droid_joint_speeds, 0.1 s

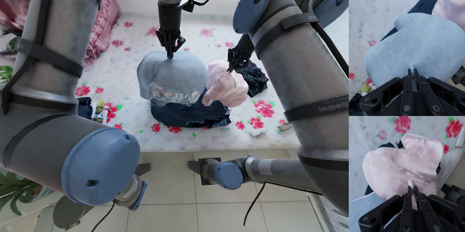R joints -81 -92 -79 -100 90 72, 511 -358 391, 0 1 -100, -90 -44 0, 9. L joints -111 -113 -43 -114 90 15, 531 -38 459, 0 0 -100, -60 -80 0, 9. Camera 91 -26 761, 40 -5 -92, -5 -100 3

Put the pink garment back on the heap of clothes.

[0.00, 0.00, 0.00, 0.00, 0.00, 0.00, 1.00, 0.00, 0.04, -0.06, 0.02, 0.00, -0.91, 1.00]
